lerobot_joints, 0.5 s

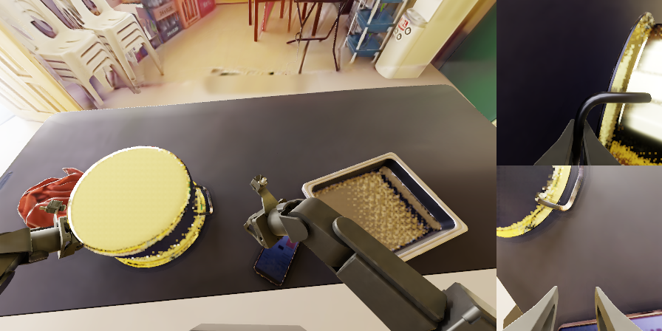R joints -35 20 54 -74 -61 5 53, 462 -26 83, 18 59 -79, 62 -69 -38, 35. L joints 23 -39 -24 42 98 -16 -56, 468 391 30, 45 -61 -65, 26 -60 75, 7. Camera 322 -28 564, 55 3 -84, 0 -100 -3
{"right_j1.pos": -34.5, "right_j2.pos": 20.3, "right_j3.pos": 54.0, "right_j4.pos": -73.5, "right_j5.pos": -60.8, "right_j6.pos": 5.5, "right_j7.pos": 52.7, "right_grip.pos": 35, "left_j1.pos": 23.3, "left_j2.pos": -38.8, "left_j3.pos": -24.4, "left_j4.pos": 41.6, "left_j5.pos": 97.7, "left_j6.pos": -15.5, "left_j7.pos": -56.3, "left_grip.pos": 7}

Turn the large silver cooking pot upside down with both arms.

{"right_j1.pos": -39.1, "right_j2.pos": 29.4, "right_j3.pos": 58.7, "right_j4.pos": -76.2, "right_j5.pos": -52.2, "right_j6.pos": 19.9, "right_j7.pos": 53.4, "right_grip.pos": 48, "left_j1.pos": 24.6, "left_j2.pos": -39.1, "left_j3.pos": -21.9, "left_j4.pos": 39.3, "left_j5.pos": 99.1, "left_j6.pos": -10.7, "left_j7.pos": -52.2, "left_grip.pos": 0}
